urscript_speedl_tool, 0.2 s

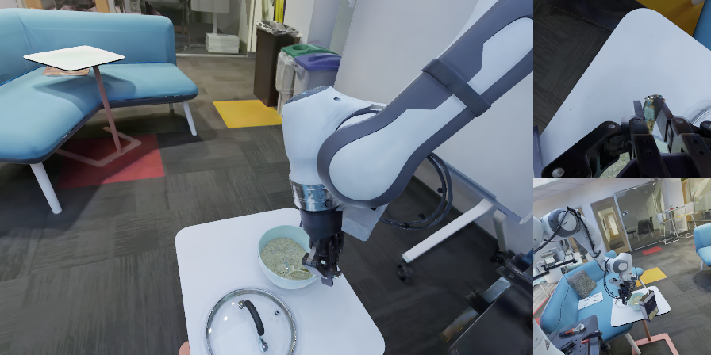R 178 452 328, 30 93 -22, -58 0 -81, 15. Camera 546, 7 58 81, 99 -12 0

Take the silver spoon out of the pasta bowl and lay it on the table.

speedl(in_tool([0.059, 0.001, -0.067, 0.00, 0.00, 0.00]), a=5)
rq_move(254)
